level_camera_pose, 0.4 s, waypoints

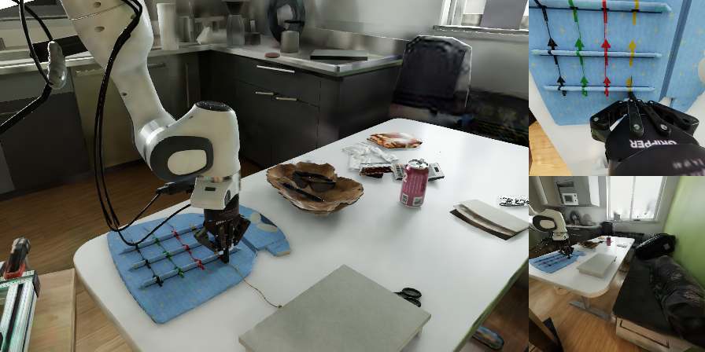R -88 553 728, 1 100 1, 83 -1 56, 1. Camera 572, 0 44 90, 100 0 0
R478638432501600501583499556001

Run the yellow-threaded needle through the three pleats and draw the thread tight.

R478637432500600500583500555016
